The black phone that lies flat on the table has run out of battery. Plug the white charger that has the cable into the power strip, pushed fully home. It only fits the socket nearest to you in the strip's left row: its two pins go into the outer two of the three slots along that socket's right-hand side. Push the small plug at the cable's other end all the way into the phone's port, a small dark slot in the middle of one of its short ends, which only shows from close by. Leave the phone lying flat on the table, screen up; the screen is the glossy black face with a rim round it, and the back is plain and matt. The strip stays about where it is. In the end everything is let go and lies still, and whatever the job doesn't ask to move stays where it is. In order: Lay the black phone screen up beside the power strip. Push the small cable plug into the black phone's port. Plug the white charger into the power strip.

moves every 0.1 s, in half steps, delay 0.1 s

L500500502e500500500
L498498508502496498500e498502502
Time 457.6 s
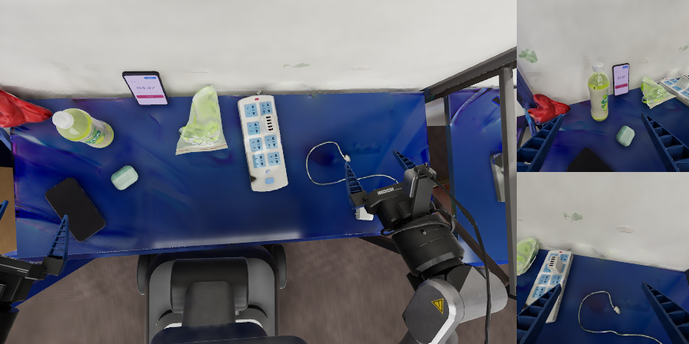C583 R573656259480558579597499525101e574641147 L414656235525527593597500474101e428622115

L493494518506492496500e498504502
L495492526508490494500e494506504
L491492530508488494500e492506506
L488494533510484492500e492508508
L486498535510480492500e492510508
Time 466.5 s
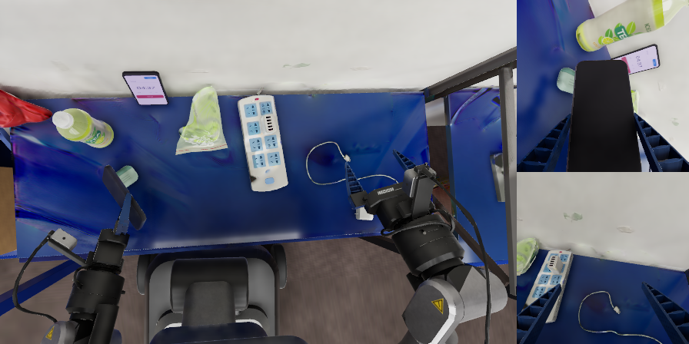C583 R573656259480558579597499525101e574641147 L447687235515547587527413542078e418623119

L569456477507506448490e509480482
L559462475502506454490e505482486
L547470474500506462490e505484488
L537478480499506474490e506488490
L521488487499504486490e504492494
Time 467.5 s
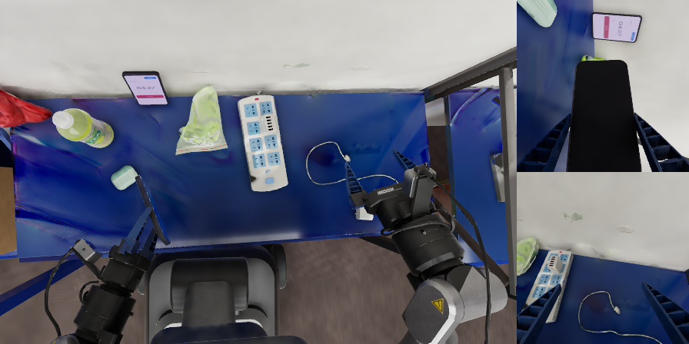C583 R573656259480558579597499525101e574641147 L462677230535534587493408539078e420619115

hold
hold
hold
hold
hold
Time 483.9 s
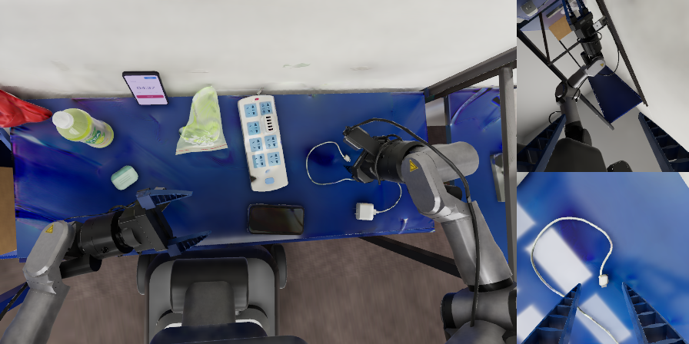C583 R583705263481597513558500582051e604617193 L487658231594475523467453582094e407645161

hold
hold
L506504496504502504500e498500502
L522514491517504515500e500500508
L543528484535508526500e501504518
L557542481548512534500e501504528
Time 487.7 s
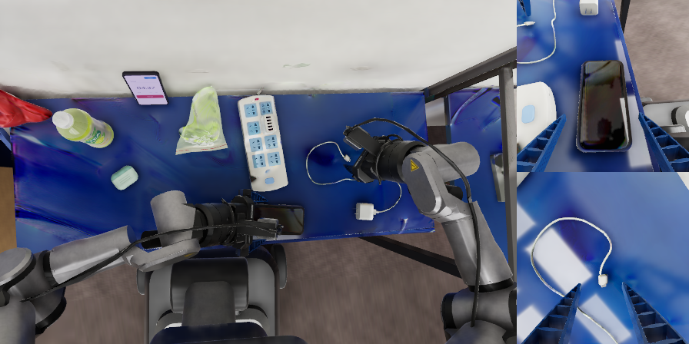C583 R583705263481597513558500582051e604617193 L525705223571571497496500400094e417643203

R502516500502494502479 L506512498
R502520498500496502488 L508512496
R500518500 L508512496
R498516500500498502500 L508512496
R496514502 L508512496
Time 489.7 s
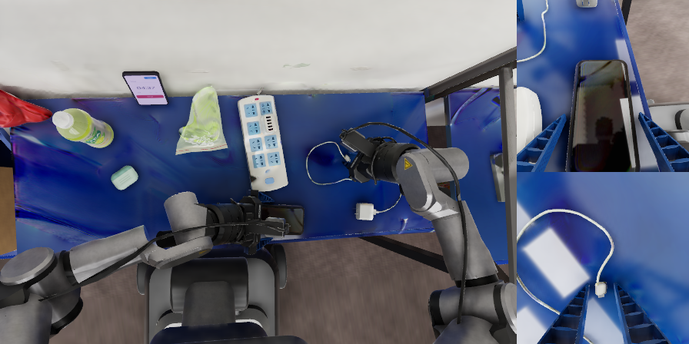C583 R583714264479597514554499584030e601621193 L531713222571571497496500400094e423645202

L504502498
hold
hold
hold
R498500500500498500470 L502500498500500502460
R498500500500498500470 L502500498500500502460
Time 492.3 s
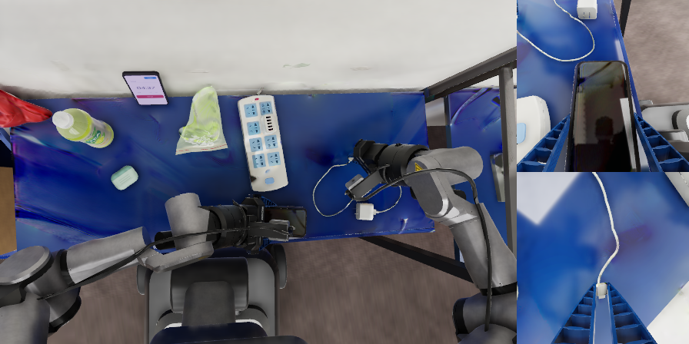C583 R583705264479597513420475554013e606612193 L531706222570571497496500400078e422644203

R504498500521412487490 Le498494510
R502500498519412487490 Le498494510
R502500500519412487490
R502500502519412487490
R502498502510452492490
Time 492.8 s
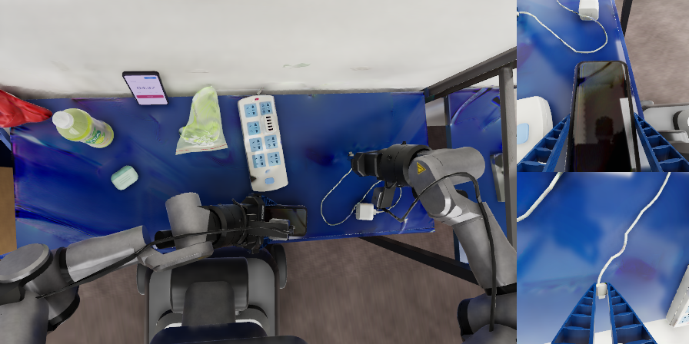C583 R582705264479597514407484468013e607611193 L532706222570571498496501400078e422644204

R502498502502490498490
hold
hold
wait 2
R492500494500492500490e502496500
R473502477500468496490e504490504
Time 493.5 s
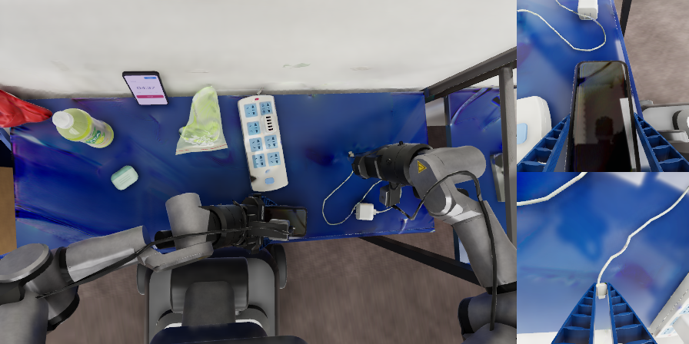C583 R582705264479597513408485464013e607610194 L532706222570571498496500400078e422644204

R446506453500442494490e506482508
R430508425498420494490e505474512
R429510396494408496490e507470512
R436508377490404500490e507466512
R448504367490410502490e508466508
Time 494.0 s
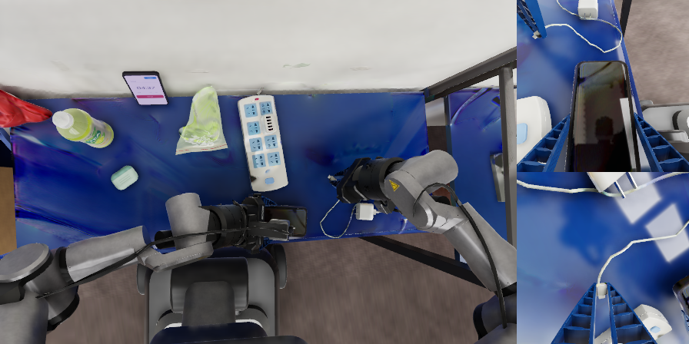C583 R567707242479598495454486412013e608604196 L532706222570571498496500400078e422643204

R464500372490422506490e508468504
R477498391490440506490e506474502
R487496431492466504490e504484502
R493496474498486502490e502494500
hold
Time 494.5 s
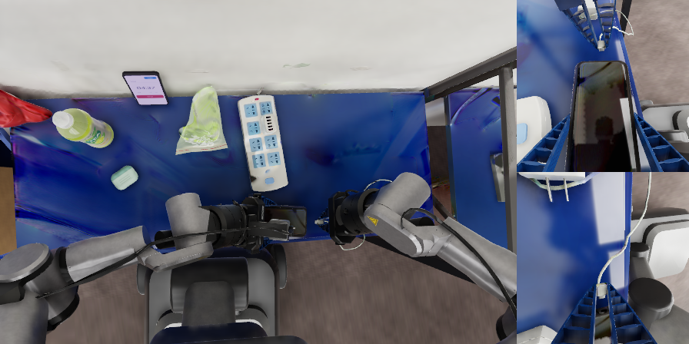C583 R561707220482596479497478402013e610599197 L532706222570571498496500400078e422643204

hold
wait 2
R496500502500500500508
R492498502
R486498501502500500500
R482498503
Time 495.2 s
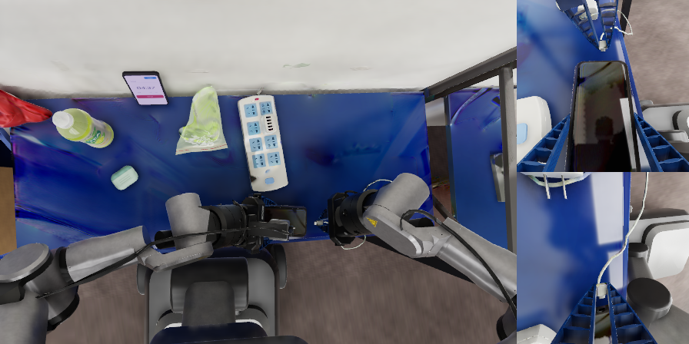C583 R560707220482596480497479402013e610599197 L532706222570571498496500400078e422643204

R484498503
R488500501
R488500501
R486500499
R490500500
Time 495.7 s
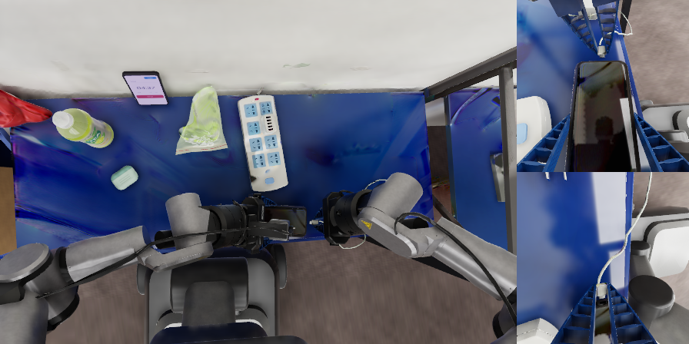C583 R557707220482596480497480402013e609600198 L531706222570571498496500400078e422643204

R490500500
R490500500
R492500500
hold
hold
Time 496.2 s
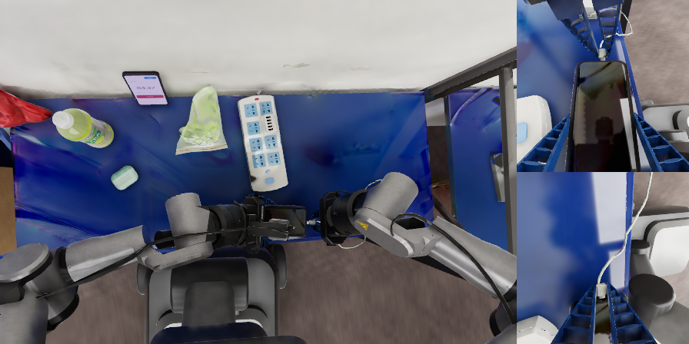C583 R555707220482596480497480402013e609601198 L531706222570571498496500400078e422643204

hold
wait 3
R496500500500500500490
R492500500
R488500501
R486500501
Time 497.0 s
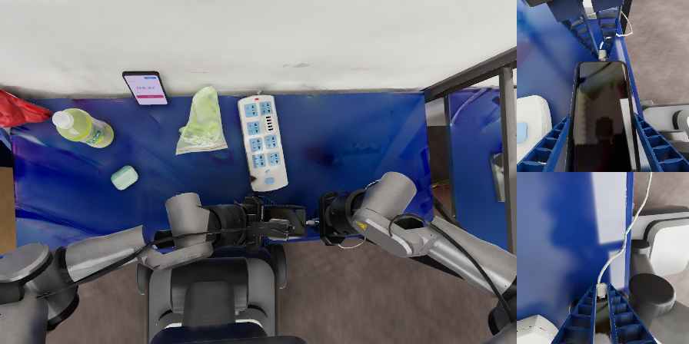C583 R555707220483596480497479402013e608601199 L531706222570571498496500400078e422643204

R484498501
R484498499
R480498501
R478498501
R480498501 L502496500
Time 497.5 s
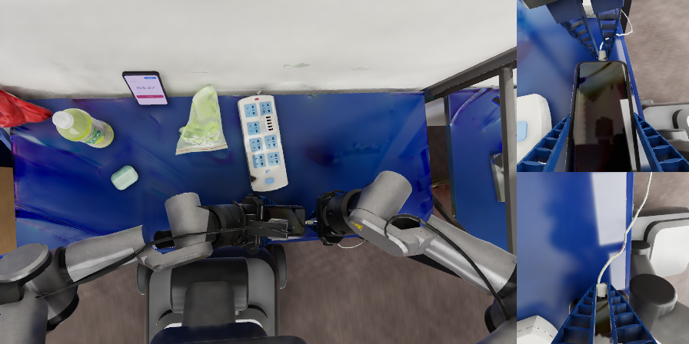C583 R553707220483597480497479402013e608602200 L531707222570571498496500400078e422643204

R486498499
R488498499
R488498499 L504498498
R488498499 L504498498
R488498499 L502496500
R488498499 L502498500
R488498499
R488498499 L504498498
R488498499 L504498500
R488498499 L502498500
R488498499 L502498500
R488498499 L504498500
R490498500 L504498500
R500498500 L502498498
R510498498 L502498500
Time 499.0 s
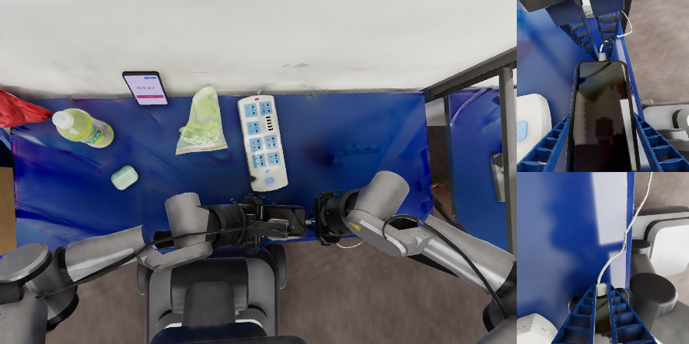C583 R553707220483597480497480402013e608602200 L531706222570571498496500400078e422643204

R510498500500500502524 L502498500
R506500500500500500524
R504500500500500498518
R506500500 L496504502
R504500500 L496502502
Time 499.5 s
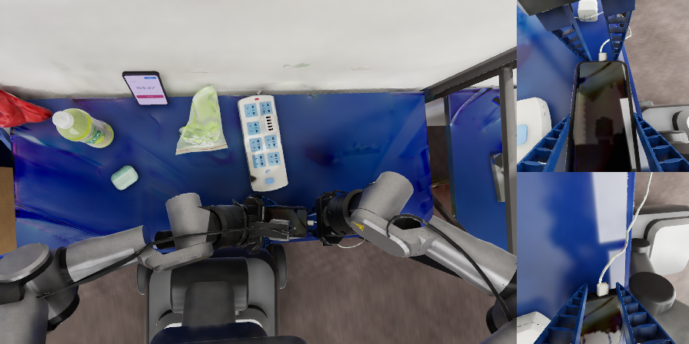C583 R553706220482596480498480402035e608601199 L532706222571571497496500400078e422644204

R504502500 L496502500
R504500500
R506496500 L500506500
R506490500 L500510500
R506480500 L500516500
R508474500 L502520498500502502490
R506482500 L500516498
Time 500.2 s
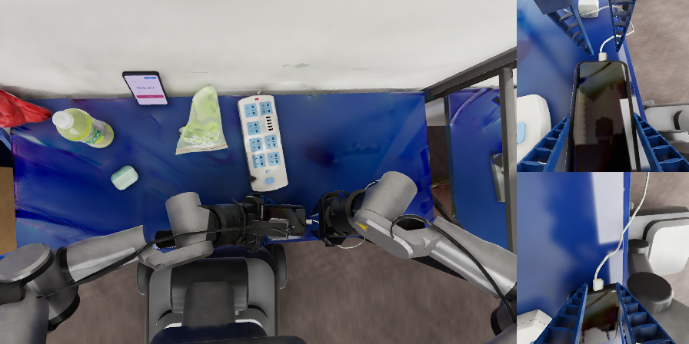C583 R555703220482596480498479402035e609599199 L531709222570572497496500400078e422644204

R508482500500500500520 L502512498
R510476498500500500520 L502516500
R510480500500500500511 L502514498
R508482500500500500516 L502510498
R510480500500500500515 L502508498
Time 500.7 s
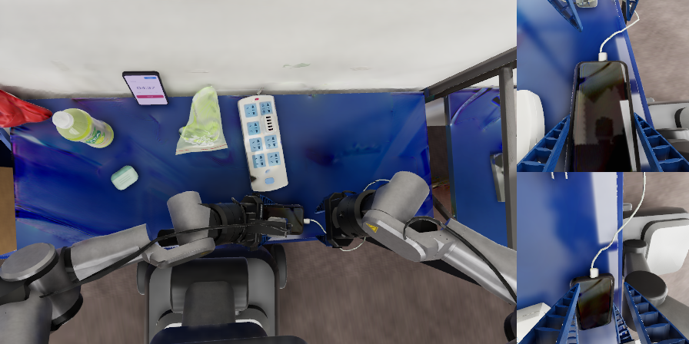C583 R557699220482596480497479402061e610595197 L531712222569572497496500400078e424644204

R510482500500500500508 L500508496
R508486500 L502504496500502500514
R506488500 L502500498500502500514e502496508
R504492500 L500492498500500500512
R502496500 L496488500
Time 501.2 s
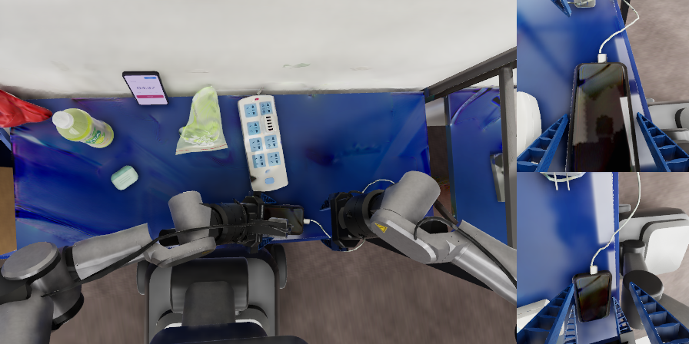C583 R559696220482596480497479402069e611592196 L532712222570572497495500400090e424644204

L494488500
L494494502
L496494502
L496492502
L496490502
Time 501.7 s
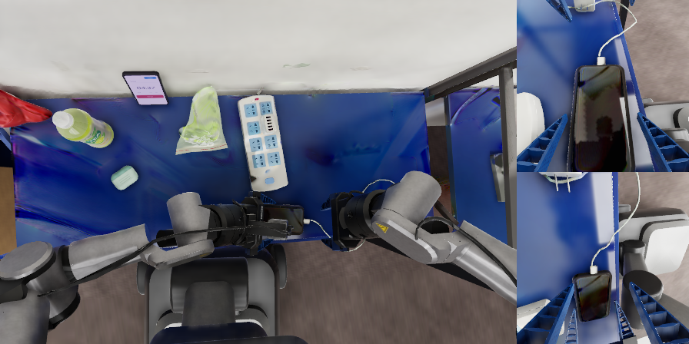C583 R559695220482596480497479402069e611592196 L531710221570572497495500400090e423643205

L496492502
L496492504
L496492504
L496492504
L496494502
